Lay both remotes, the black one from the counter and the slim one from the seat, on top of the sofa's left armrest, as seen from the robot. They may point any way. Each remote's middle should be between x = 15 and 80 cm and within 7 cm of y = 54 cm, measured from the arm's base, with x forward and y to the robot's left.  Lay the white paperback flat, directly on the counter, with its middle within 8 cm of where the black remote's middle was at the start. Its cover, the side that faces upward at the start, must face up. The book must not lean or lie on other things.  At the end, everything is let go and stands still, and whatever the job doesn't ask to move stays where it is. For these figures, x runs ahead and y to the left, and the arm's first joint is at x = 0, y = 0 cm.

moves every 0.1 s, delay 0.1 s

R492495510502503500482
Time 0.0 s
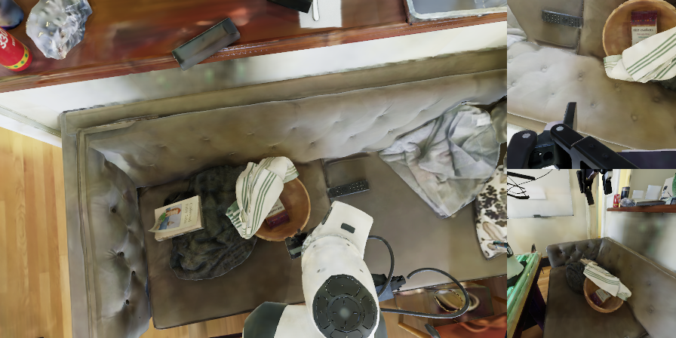C581 R528673245514596523408522467087e513579115

R484491521504506501482
R476486532506510501486
R470483540507512501500
R468482544507513502500
R476487535505510502500
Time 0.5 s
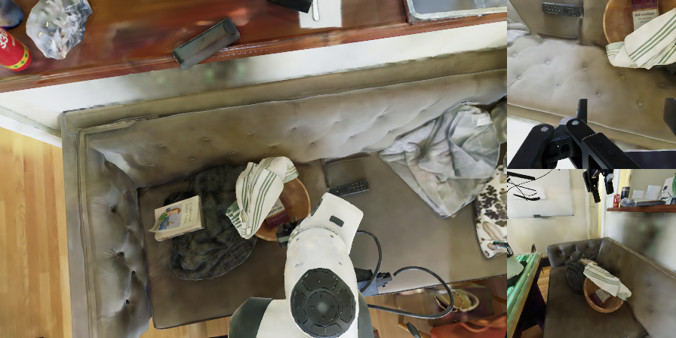C581 R521669252517595528405523477069e512578118

R477487536505510502500
R477486537506511502500
R473483541507512502500
R479487534506509501500
R480487535506510501500
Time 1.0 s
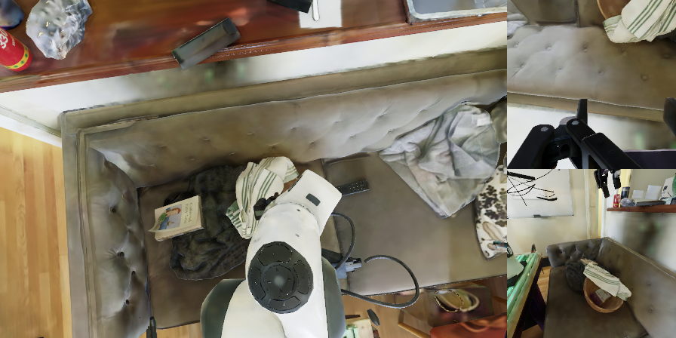C581 R511664263518593532403522490069e509576126

R481486538507511500500
R479483542507513500500
R484486535506510499500
R483486536506510500500
R483485538506511500500
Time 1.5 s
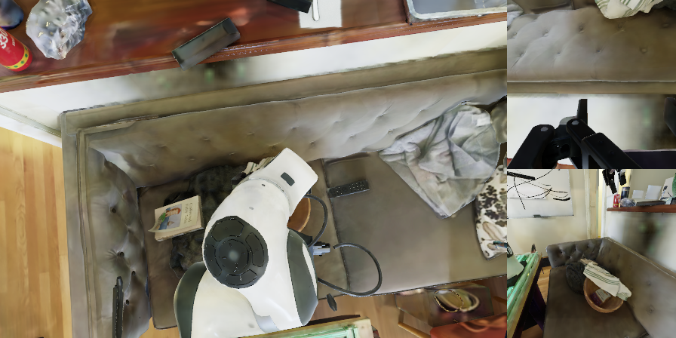C581 R503660274520591537402521503069e507576135

R480482542507512500500
R484486534505510499500
R483487534505510499500
R483486535504512499500
R479483539505513499500
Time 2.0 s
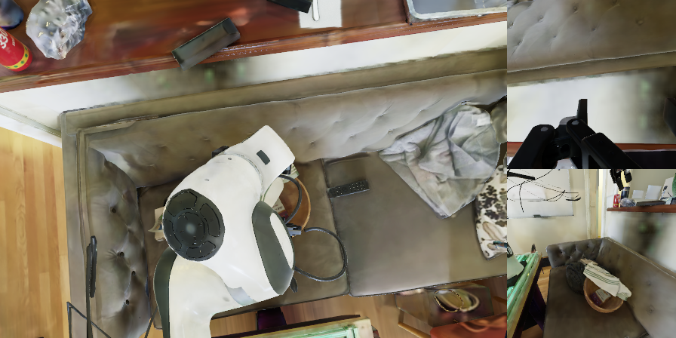C581 R495655284523588541403519514069e506576142

R484486532504511499500
R483487534504511499500
R482487536505512500500
R478485540506513500500
R483488533504511500500
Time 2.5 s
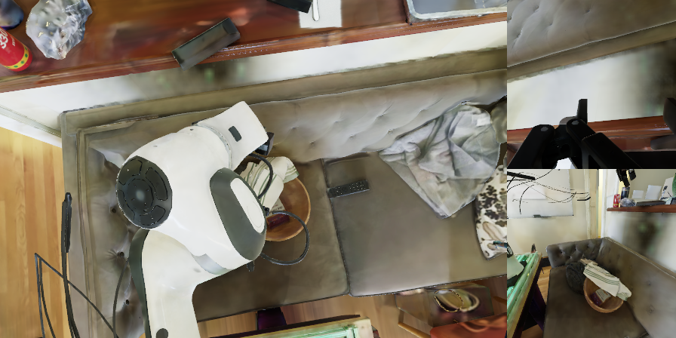C581 R486650296528585545405516528069e504577154

R481490534504511500500
R479490537505512500500
R475489541506514499500
R479491534505511499500
R477493536505511500500
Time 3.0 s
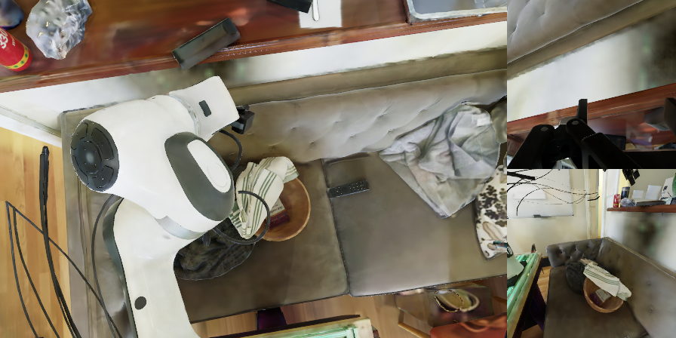C581 R478647306533582546410513541069e502581165

R477493538505512500500
R475492542506514500500
R479493535505511500500
R477496537505511500500
R477496539506512500500
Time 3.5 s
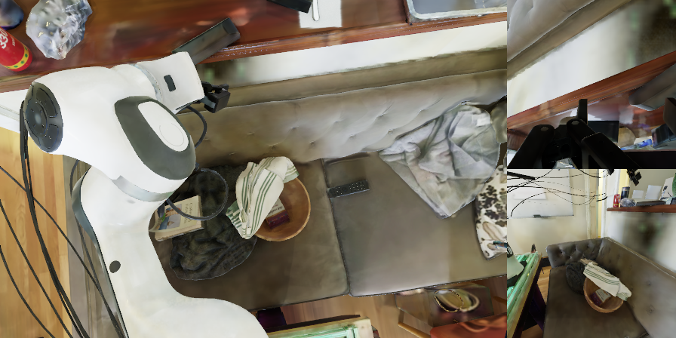C581 R469646317537580548415509552069e498587178

R476495541507513500500
R480496536506511500500
R482498533505511500500
R486498530504510500500
R488497528504509499500
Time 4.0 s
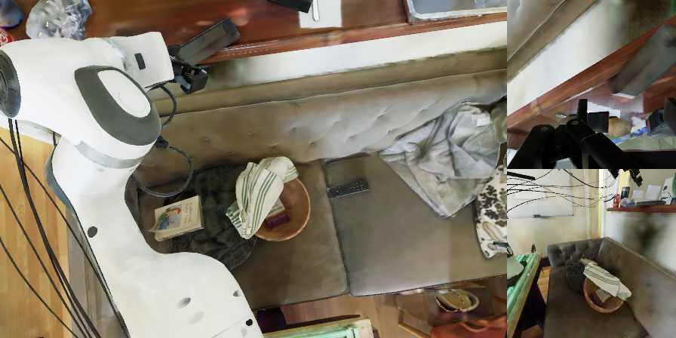C581 R461645327541577548421504561069e492597190

R489497525504508499500
R491497521504507499500
R493497517503506499500
R495497515503506499500
R496496513503506499500
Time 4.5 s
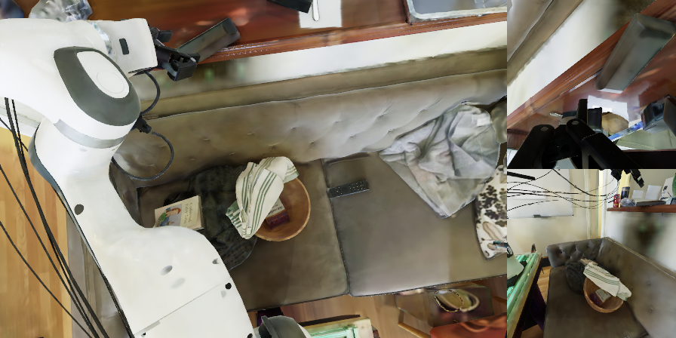C581 R457646333544576548425501566069e486606197

R496496512503505499500
R496497512502505499500
R498497509502504499500
R500497507501504499500
R501497505501503498500
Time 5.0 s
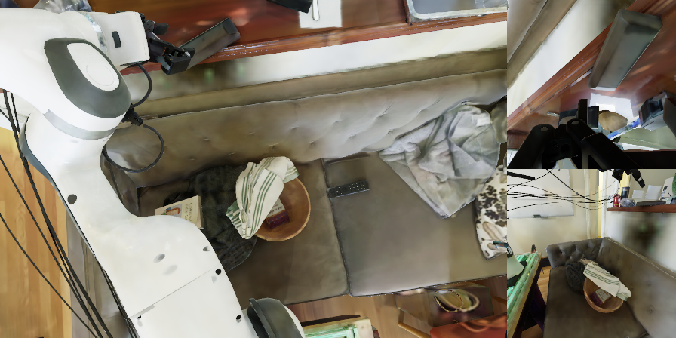C581 R455646336545576548427499568069e483611200

R503496503501502498500
R503496502
R503496501
R503497500
hold
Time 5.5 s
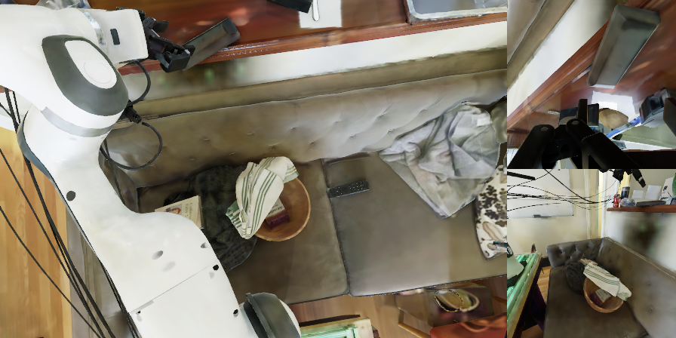C581 R455645337546575548428499570069e482613201

hold
hold
hold
hold
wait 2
R503510505500500500518
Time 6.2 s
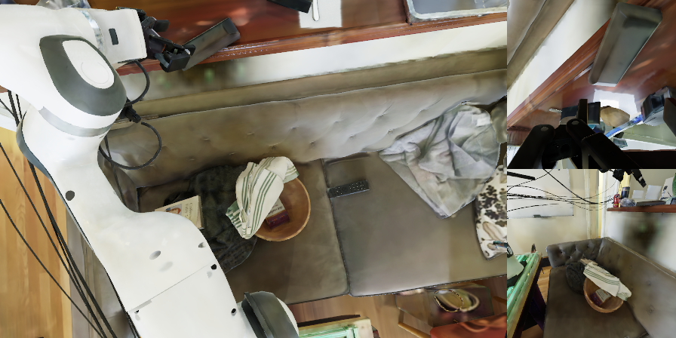C581 R455645337547574548429500570069e482614201

R507519510500499500518
R511531517500499500515
R514539523500498501505
R513538524
R513537524501497502500
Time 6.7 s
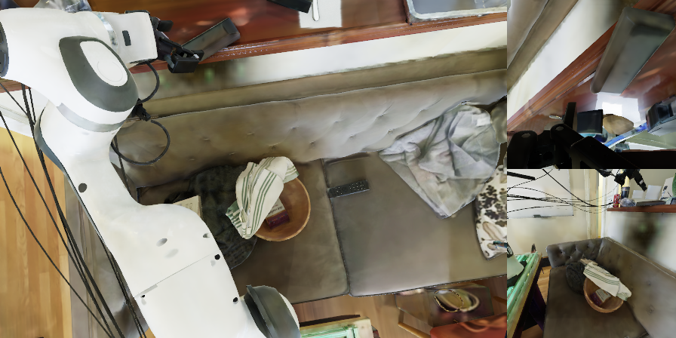C581 R459654341548574546429502570087e482617204

R510533521502497502500
R508527518502497502500
R506524515502498501500
R505520512
R504517511
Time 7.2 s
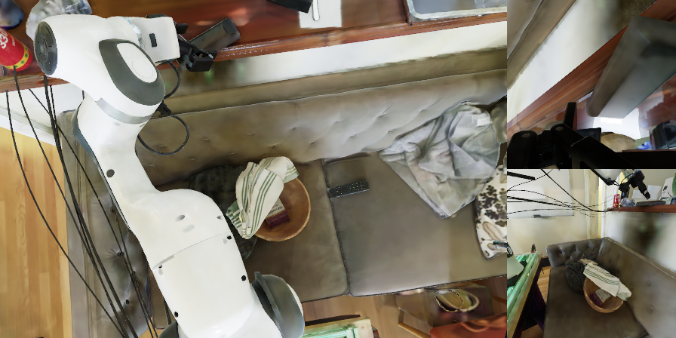C581 R464665346548574547428503569087e484622207

R502512509502498502500
R502510509502499502500
R502509509502499503500
R502509509502499502500
R502510509502499503500
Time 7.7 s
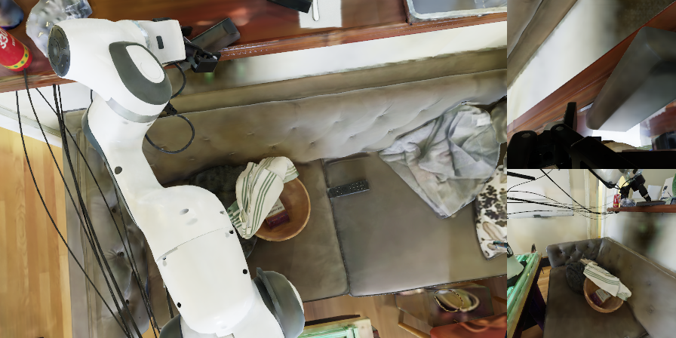C581 R465669348548574547428503569087e484624208

R502510510502499503500
R501508509502499503500
R500505508502499502500
R499503507502499502500
R498502506503499502500
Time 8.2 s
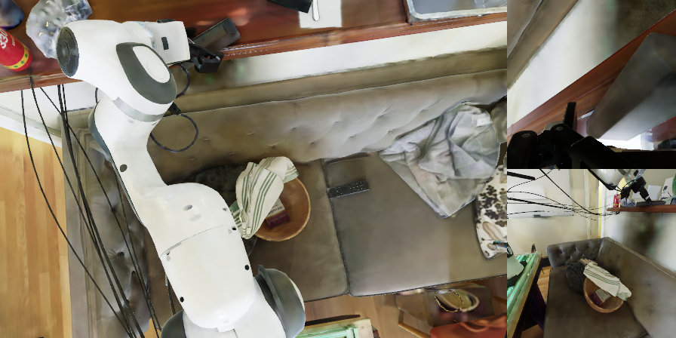C581 R466671349548574547428503569087e485625208

R498501506503499502500
R498501506502499502460
R499502504502499502460
R500502503501500502460
R501502501501500501460
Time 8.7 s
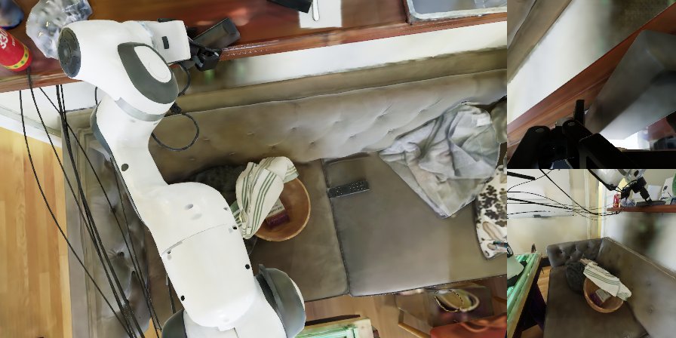C581 R465671350546574549427501568064e485625209

R501501499500500501460
R500501498500500501460
R500501498499500500460
R500502497499500500460
R500502497
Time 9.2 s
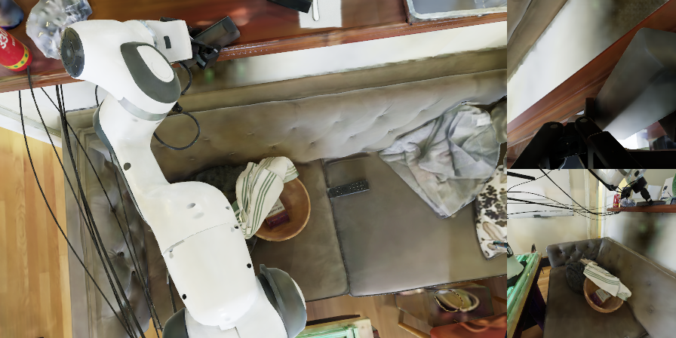C581 R466671351546574549427500568059e485625209

R500502497
R500502497
R500502497
R500502497
R500502498
R500502498
R500501499
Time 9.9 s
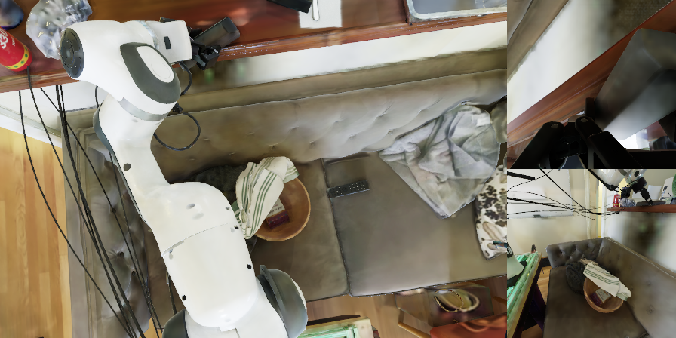C581 R466671351546574549427500568058e485623208

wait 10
R501491493
R501481488
R495471472500498501490
R489461457500495500490
R482464450501492500490
R477472447502490500490
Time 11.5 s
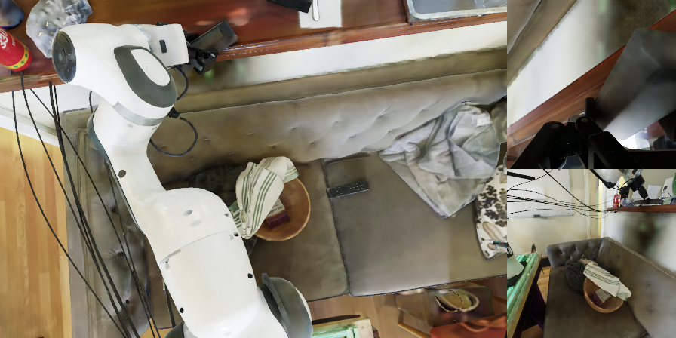C581 R462666343544575549425501566058e487616204

R476484447502488500490
R486491461502491500490
R486495464503490500490
R484496466503490500490
R478497464504488500490
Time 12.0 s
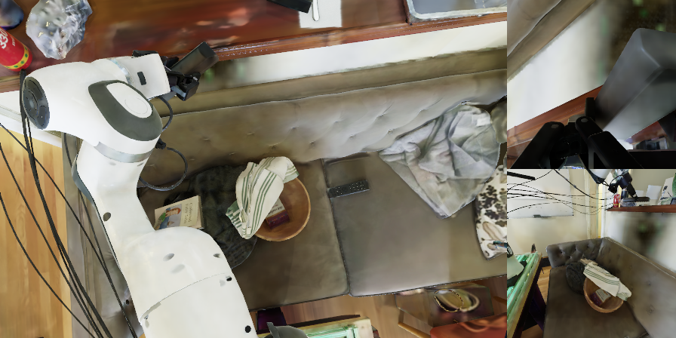C581 R453666328538576552418502558058e489600192

R483493472504491500490
R481493473505490499490
R479495474505489499490
R473498472505488500490
R479496479505491500490
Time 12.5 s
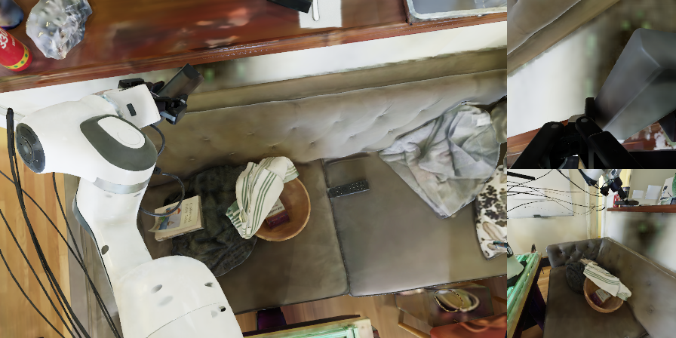C581 R445671316532577555412502548058e490594185

R477498481506491500490
R475501483506490500490
R470506481506489500490
R476502487505491500490
R474503488505491500490
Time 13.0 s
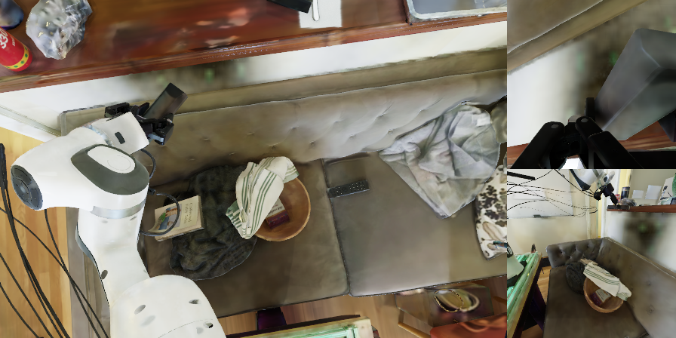C581 R435678307527577558408502540058e490591182

R472505490505490501490
R468509490505489501490
R474504493505491501490
R471507494505491501490
R468510495505491501490
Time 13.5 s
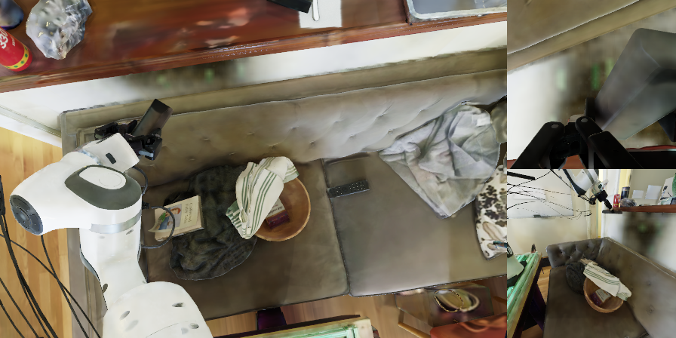C581 R427684301522577560405503531058e488591181

R463515494505490501490
R469511498504491502490
R467513497504491502490
R465513498504490502490
R461517495504489502490
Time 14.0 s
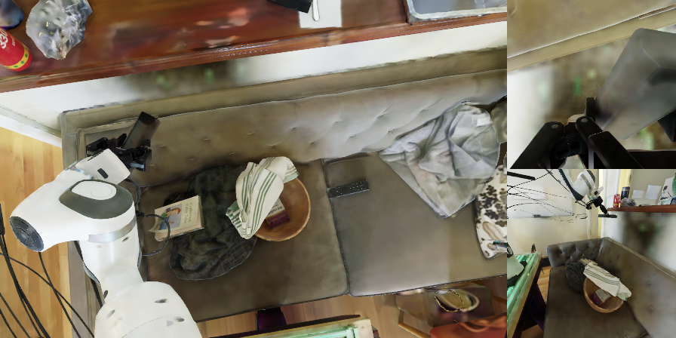C581 R417693295517576562403503523058e485593182

R467511498504491502490
R466513497504491502490
R464514497504491502490
R460517496504489502490
R466511499504491502490
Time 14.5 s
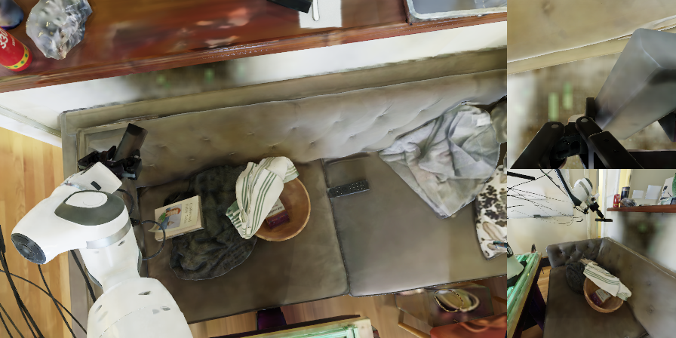C581 R407702290511576563401503514058e481596184

R464513499504491502490
R462514500504491503490
R457516498504489503490
R464511502504491503490
R462513502504491503490
